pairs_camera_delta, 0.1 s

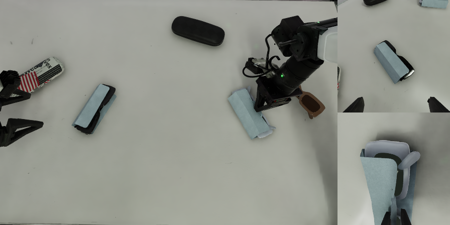R 231 -14 760, -32 55 78, 87 -16 47, 8. L -300 -6 646, 71 -10 70, 51 77 -40, 77. Camera 712, 0 -45 -89

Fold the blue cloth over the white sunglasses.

R: position x=+0 y=-2 z=-2 rotation rx=+0.4 ry=+0.0 rz=+0.0 grip=+15 | L: position x=+0 y=+0 z=+0 grip=+1
